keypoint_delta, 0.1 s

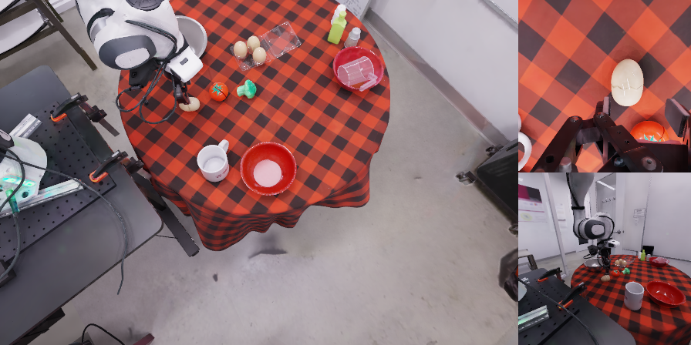R -201 798 491, 3 100 1, -4 -1 100, 62. Camera 882, 2 96 29, 100 -2 0

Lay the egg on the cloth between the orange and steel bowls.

R496460496492500502494502493
